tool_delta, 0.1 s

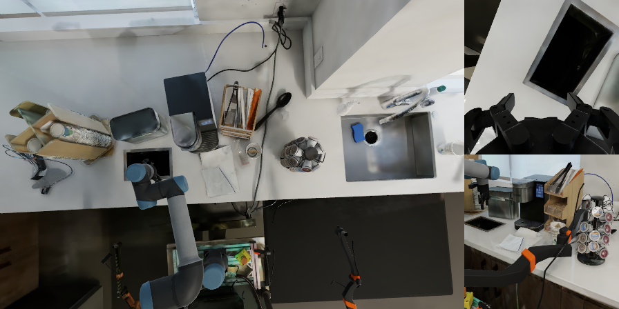R -401 1310 -15, 0 100 0, -53 0 85, 85. Camera 1470, 0 100 6, 100 0 0

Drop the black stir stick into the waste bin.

done
